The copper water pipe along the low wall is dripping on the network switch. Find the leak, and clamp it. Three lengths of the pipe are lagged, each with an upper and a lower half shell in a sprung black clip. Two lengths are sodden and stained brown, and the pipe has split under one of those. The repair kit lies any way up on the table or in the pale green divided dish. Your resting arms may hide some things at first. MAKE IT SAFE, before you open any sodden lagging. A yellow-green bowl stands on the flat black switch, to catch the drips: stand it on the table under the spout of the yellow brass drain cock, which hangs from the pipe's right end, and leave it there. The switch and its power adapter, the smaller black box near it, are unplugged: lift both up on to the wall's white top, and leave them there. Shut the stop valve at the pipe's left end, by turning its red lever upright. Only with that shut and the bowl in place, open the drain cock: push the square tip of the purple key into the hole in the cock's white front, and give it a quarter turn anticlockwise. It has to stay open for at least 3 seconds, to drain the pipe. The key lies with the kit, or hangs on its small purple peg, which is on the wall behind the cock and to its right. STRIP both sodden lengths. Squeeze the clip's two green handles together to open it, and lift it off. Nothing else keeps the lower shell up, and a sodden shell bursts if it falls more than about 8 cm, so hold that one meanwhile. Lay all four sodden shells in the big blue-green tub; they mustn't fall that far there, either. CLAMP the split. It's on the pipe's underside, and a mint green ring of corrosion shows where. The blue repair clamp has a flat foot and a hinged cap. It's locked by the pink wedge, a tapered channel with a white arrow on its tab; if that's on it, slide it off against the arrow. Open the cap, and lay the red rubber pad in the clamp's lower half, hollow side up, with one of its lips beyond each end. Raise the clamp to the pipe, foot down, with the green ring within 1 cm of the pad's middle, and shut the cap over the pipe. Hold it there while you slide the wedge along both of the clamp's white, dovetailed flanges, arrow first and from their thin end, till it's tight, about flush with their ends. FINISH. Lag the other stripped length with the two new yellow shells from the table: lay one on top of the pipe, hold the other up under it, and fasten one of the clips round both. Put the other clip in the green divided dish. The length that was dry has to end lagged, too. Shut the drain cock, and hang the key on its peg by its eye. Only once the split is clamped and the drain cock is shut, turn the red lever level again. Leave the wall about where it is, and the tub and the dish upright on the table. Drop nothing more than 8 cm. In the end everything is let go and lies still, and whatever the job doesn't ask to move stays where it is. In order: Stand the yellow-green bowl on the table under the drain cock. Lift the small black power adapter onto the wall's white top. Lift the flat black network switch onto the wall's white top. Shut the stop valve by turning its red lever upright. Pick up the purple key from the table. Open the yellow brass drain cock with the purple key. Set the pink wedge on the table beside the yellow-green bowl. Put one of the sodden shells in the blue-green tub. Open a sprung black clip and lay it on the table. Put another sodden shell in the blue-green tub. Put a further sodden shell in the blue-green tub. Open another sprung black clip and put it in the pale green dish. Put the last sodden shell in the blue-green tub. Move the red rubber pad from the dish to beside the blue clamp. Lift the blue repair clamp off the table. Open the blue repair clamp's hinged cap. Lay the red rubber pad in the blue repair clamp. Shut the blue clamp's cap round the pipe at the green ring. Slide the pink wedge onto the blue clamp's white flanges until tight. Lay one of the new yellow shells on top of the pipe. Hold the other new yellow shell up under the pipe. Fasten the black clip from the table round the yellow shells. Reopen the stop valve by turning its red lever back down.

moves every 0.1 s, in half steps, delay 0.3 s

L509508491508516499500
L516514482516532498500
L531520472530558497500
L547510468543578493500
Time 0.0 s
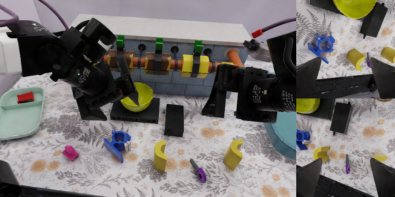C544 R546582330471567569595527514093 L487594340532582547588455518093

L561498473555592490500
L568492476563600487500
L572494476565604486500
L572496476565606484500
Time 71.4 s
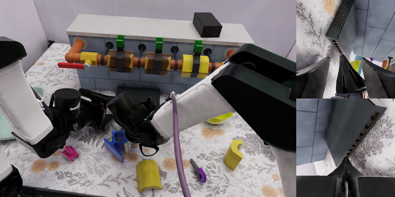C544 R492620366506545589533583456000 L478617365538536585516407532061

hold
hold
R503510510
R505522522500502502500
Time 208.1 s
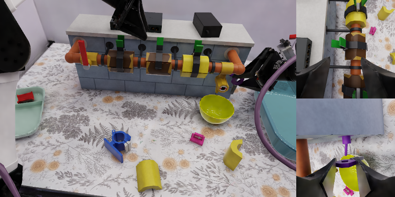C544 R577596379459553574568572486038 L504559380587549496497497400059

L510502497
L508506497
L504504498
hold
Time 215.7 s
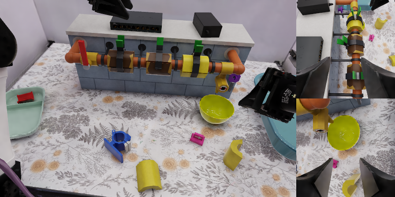C544 R569591344482555581593536497052 L492545381595532496495503400059

R401452501493516460500 L496526504488502497500
R399450516496522466500 L495526507488502497500
R401444534497530474533 L495522507490502497500
R404440543500532480533 L495522507490500499500
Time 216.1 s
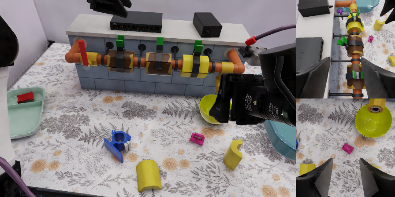C544 R545586334479561577598513517052 L491544381595530495494503400059

R414434554501536488524 L496514504494500499500
R419440562497538490500
R445460565495538491500
R469480566495536491500
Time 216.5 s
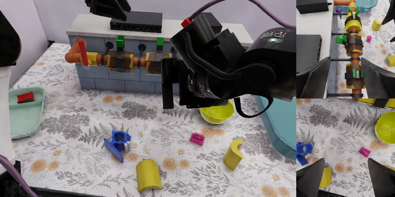C544 R522580339490566575599501513084 L491547382595529493494498400059

R498504553497526490500
R511514547501518494500
R524508533503512494500
R523496524504510496500
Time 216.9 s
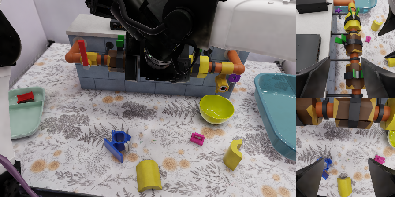C544 R508574349498567574600501501084 L491547382596528493493498400059

R518494516504508496500
R515494510504506496500
R515496510504506496500
R515496510504506496500
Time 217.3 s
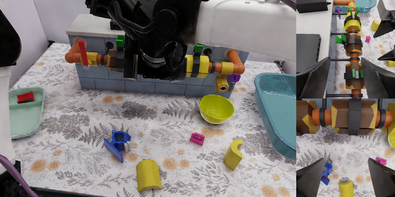C544 R507577354502568573600500497084 L491547381596528493493497400059

R515496510504506496500
R513496509504506496500
R509496505
R504496502
R502496500
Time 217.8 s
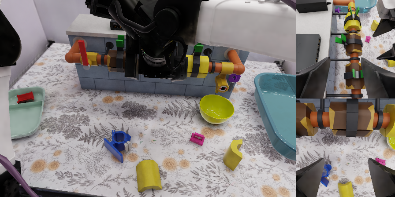C544 R508576354503568574600500496084 L491547381596529493493497400059

R500496498
R500496498
hold
hold
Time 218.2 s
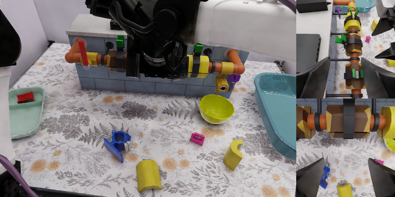C544 R509576355506566575600498494084 L491548381596529493493497400059

hold
hold
hold
hold
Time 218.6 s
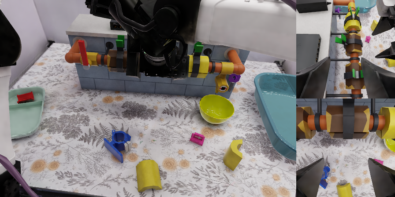C544 R509576355506566575600498494084 L491548381596529493493497400059

R504512514496498500500
R507522527494498501500
R508530535494498501500
R500534538494496503500
R492534535496494504500
R486534532496492504500
R488536532498492504500
